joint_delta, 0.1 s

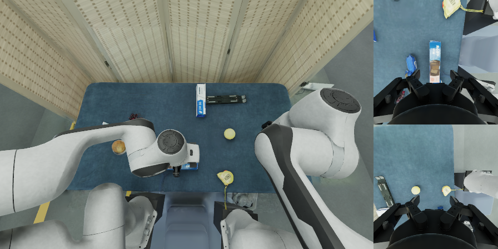R joints 0 -40 0 -155 1 112 46, 319 -245 293, -5 2 -100, -100 2 5, 85. L joints 106 41 -133 -169 40 130 -25, 249 79 159, 0 1 -100, -99 -12 0, 85. Camera 148 16 874, 37 6 -93, 12 -99 -1

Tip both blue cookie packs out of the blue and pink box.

done
